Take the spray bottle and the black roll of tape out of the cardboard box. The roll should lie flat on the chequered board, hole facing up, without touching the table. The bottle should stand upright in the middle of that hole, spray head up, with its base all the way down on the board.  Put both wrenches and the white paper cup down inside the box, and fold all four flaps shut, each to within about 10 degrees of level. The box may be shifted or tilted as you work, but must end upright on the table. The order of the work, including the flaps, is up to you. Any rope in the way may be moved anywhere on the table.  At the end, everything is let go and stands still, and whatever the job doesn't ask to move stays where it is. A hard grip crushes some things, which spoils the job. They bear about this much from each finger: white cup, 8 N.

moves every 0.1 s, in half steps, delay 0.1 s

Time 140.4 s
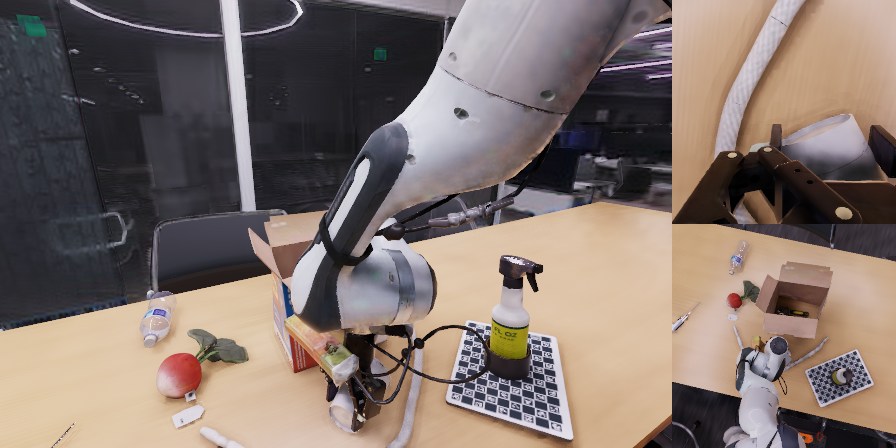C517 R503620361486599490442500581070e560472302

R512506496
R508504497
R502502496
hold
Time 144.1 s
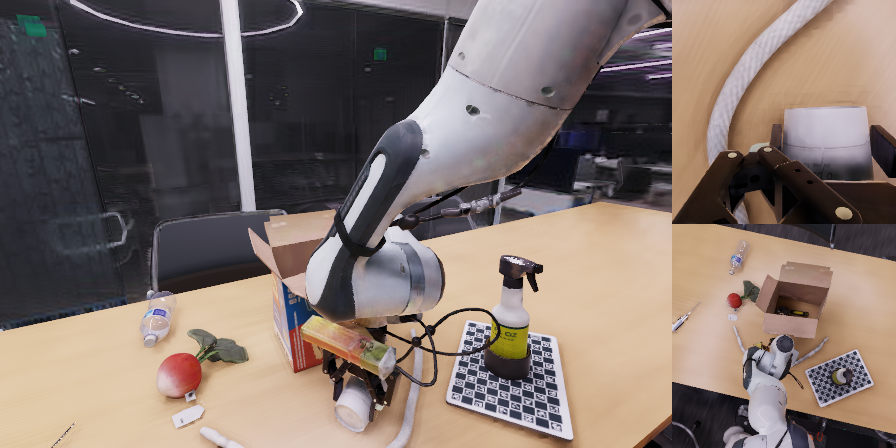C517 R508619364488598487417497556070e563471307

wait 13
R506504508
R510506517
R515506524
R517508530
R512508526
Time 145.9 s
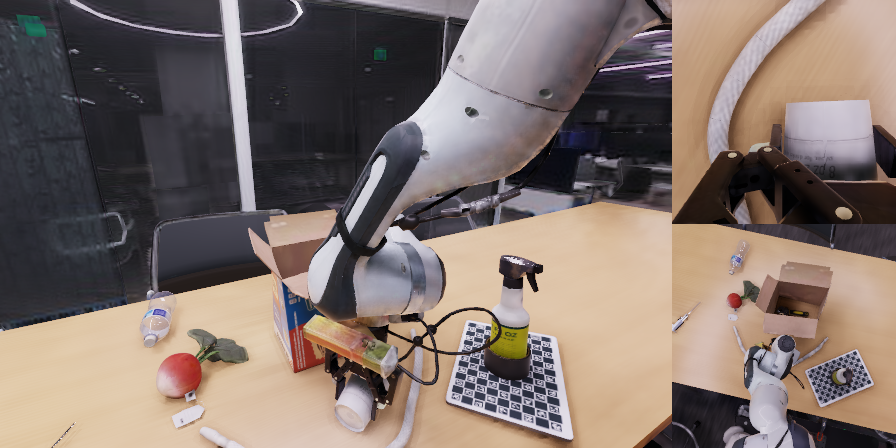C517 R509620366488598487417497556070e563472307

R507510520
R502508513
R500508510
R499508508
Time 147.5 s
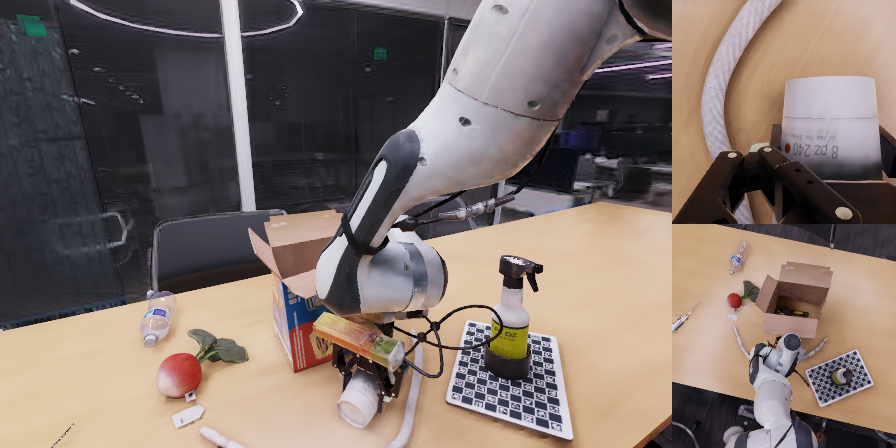C517 R512622371488599488417497556070e563473310

R503512508
R502512506
R501512504
R500500500
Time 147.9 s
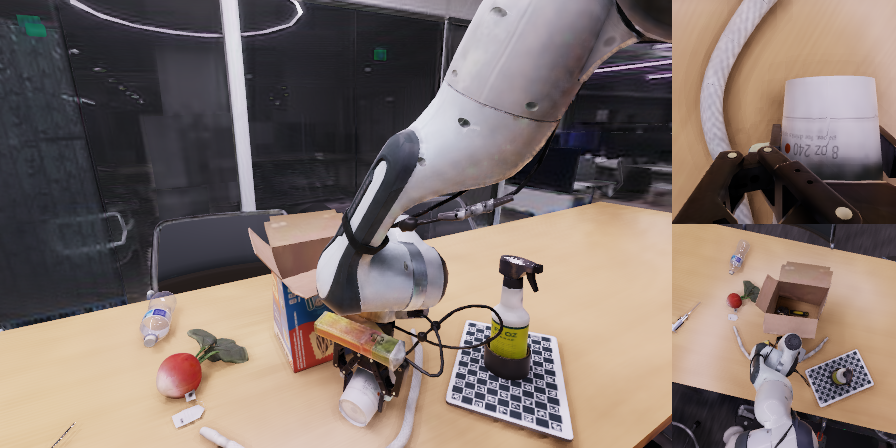C517 R512622371488598487417497556070e563473310

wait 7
R502460499
R506420498
R505420496
R504430492
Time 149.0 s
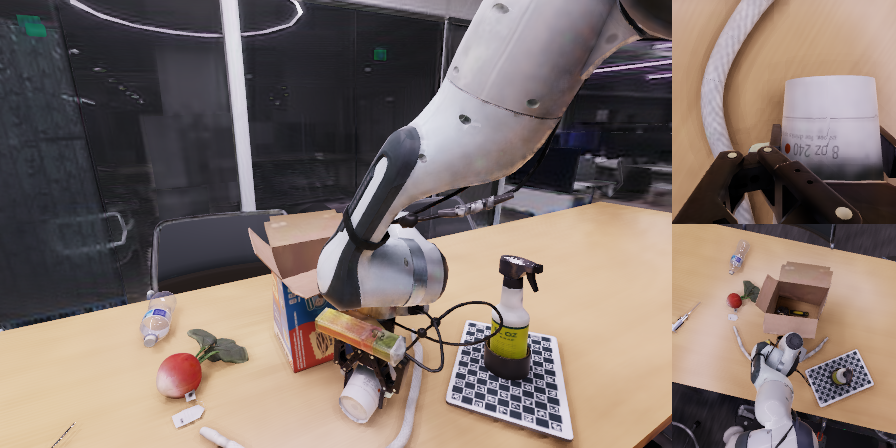C517 R513618373488598487417497556070e564472310

R504450485
R508470484
R512480483
R512484483
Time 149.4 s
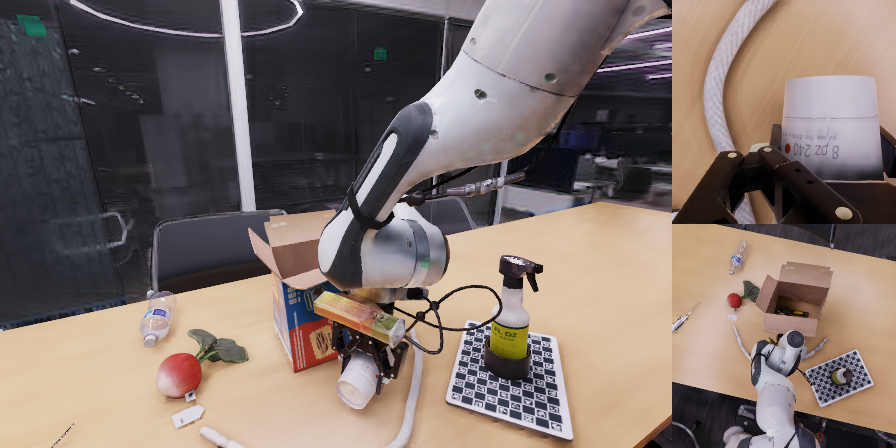C517 R512614373487598487417496556070e567469308

R509484486
R506484488
R502488493
R502494499
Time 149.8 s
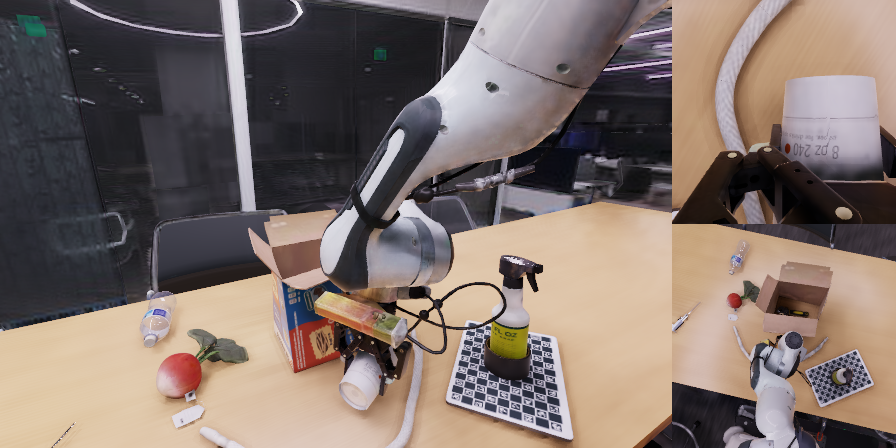C517 R513612371488598487417497556070e568468307

hold
R500504503
R500504503
R498504504
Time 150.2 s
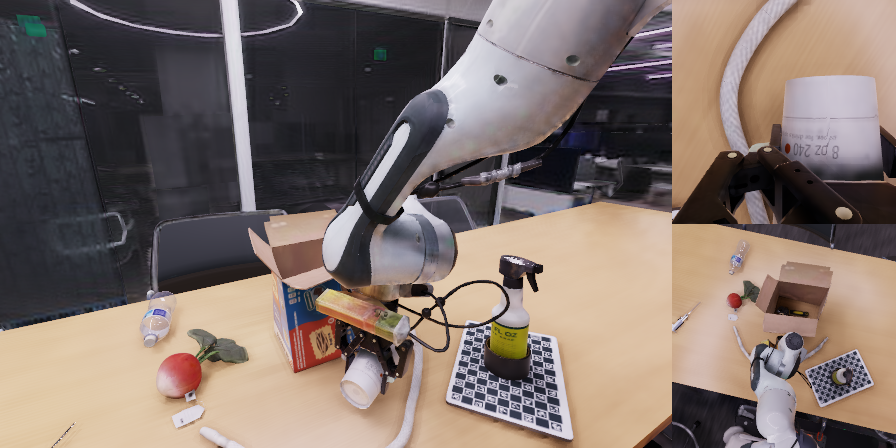C517 R513612370488598487417497556070e569467307

R498504504
R498504504
R498504504
R498504504
R498504504
R498504504
R498504504
R498504504
R498504504
R496502505
R496502505
R497500502
hold
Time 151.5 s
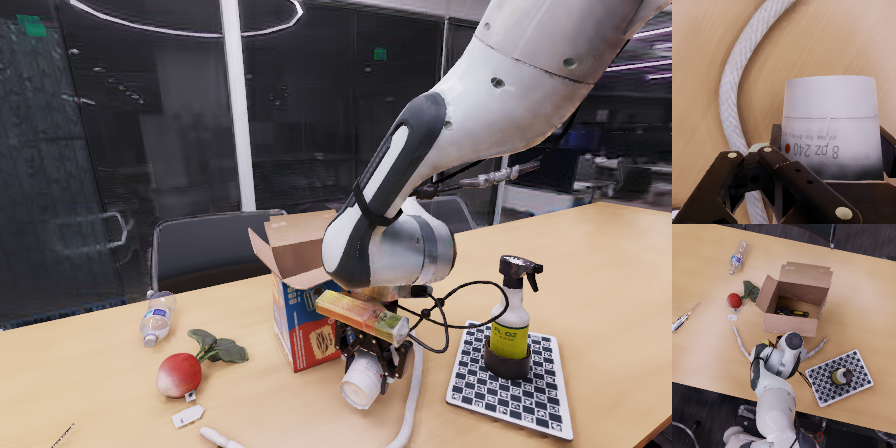C517 R513612371488598487417497556070e568468307

hold
hold
R511480482500482500500
R524460462502466499500
R532438446502452499500
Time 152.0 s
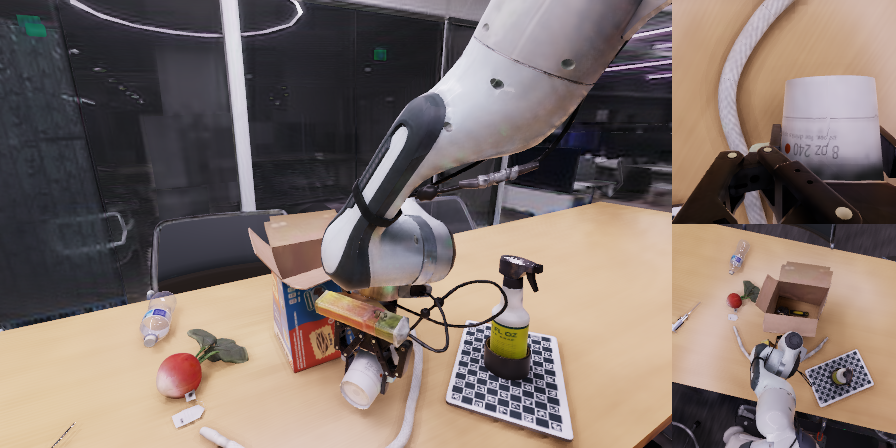C517 R514612371490599488414498551070e570467306

R539418431502446499500
R540400433500444500500
R539392439500444500500
R534386455500444503500
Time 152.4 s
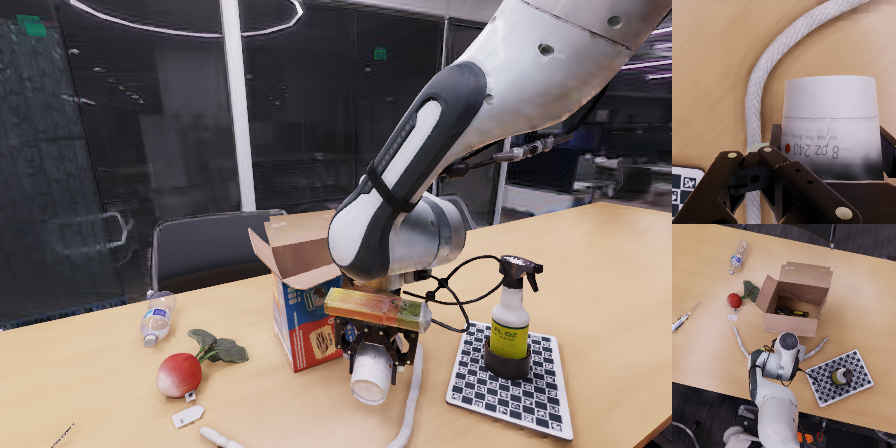C517 R517600365497599488403500523070e578461302

R529386469500442503500
R523386478500442503500
R520388483501442502500
R516388488501442502500
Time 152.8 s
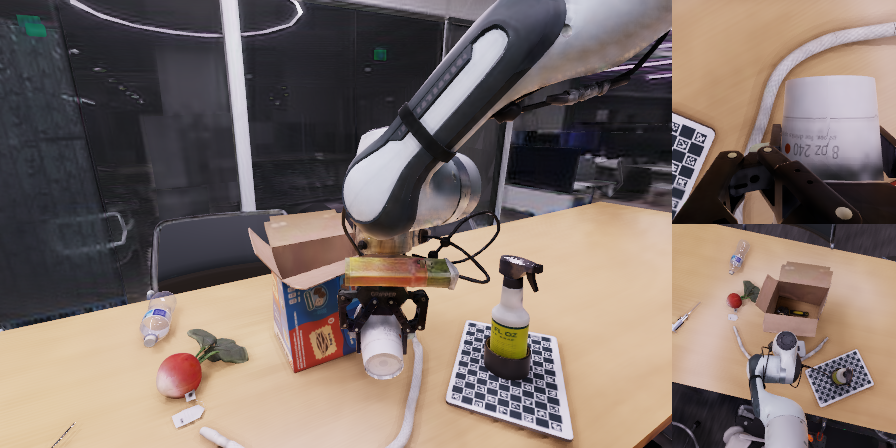C517 R519586364500599488400500498070e588456298

R512388493501442502500
R511388494501440502500
R510388497501440502500
R507392500503440500500
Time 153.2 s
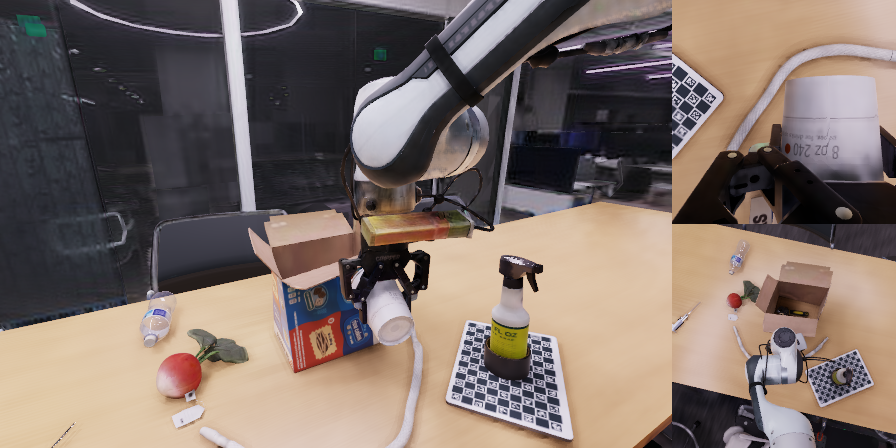C517 R521571365503599490405500469070e596453295

R506394501503440500500
R501400504503440500500
R497406510503440500500
R492416519503440500500
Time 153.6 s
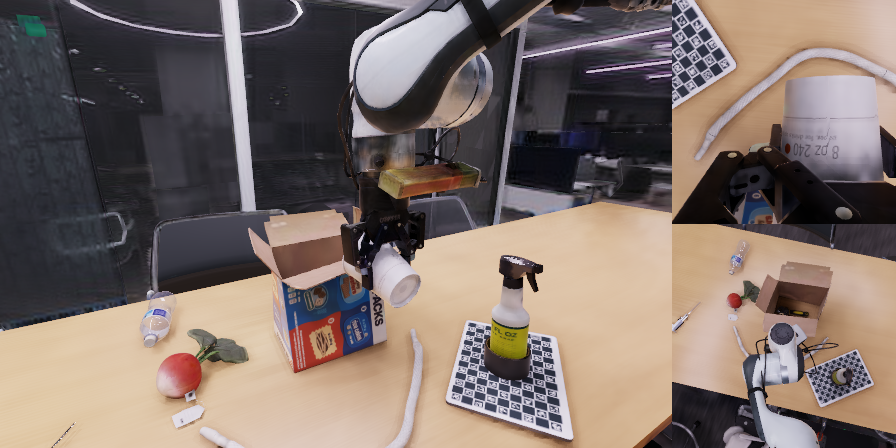C517 R521557367506600494417501444070e600452293

R489422526501440502500
R484432532501440502500
R480438540501440502500
R474448552503440500500
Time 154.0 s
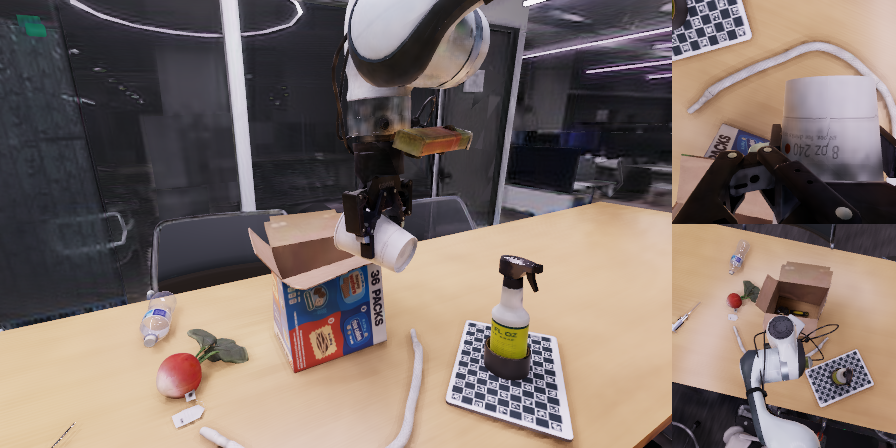C517 R519546372505600497437501423070e600452293

R467456559503440500500
R461468569503440500500
R455476573502440499500
R448482581500440500500
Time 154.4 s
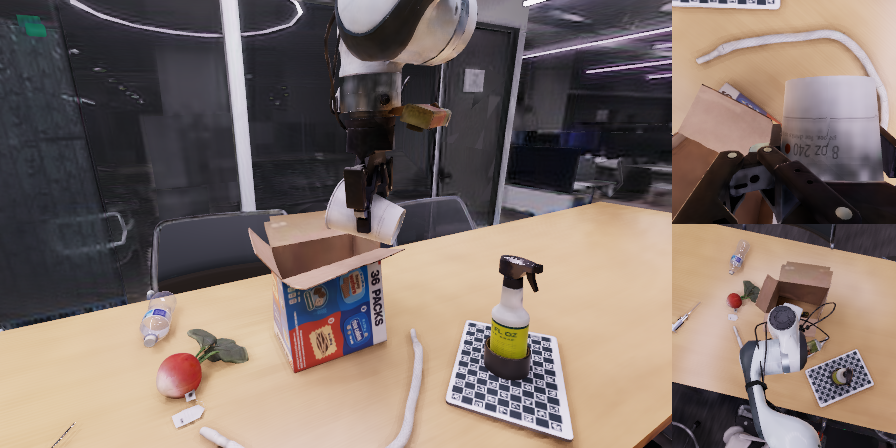C517 R515539381505600502462504408070e596454295

R440488584498440501500
R450494560497456502500
R447496562495458504500
R443494565496454505500
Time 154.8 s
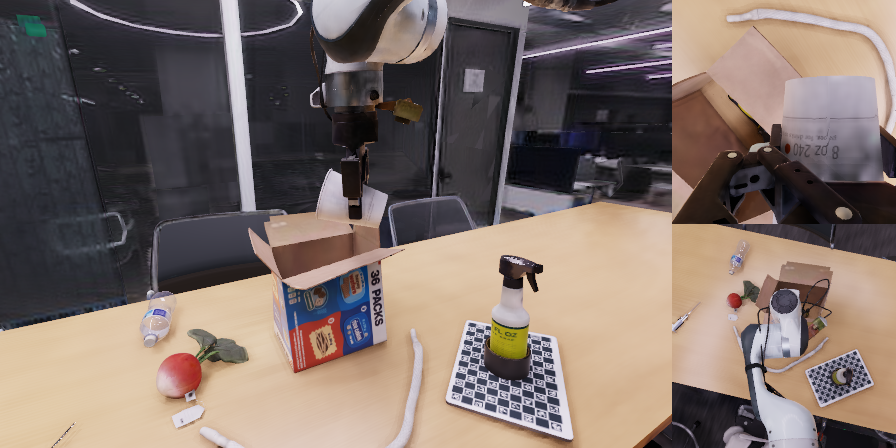C517 R510538392505600505485506401070e588457300

R451492549495462506500
R447492557495460506500
R441492561495454506500
R446492548495462506500
